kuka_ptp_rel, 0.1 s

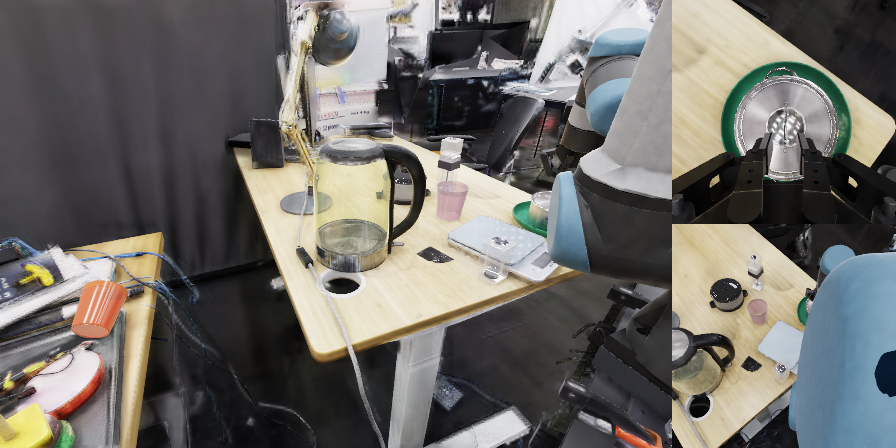R joints -227 -97 148 -159 -92 6, 344 -184 112, 19 -25 -95, -80 -60 0, 23. Camera -94 521 394, 82 -31 -48, -36 -93 -2

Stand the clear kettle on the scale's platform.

PTP_REL {A1 1.35, A2 -3.51, A3 -0.48, A4 3.87, A5 1.47, A6 -4.56}
GRIP(55.7)
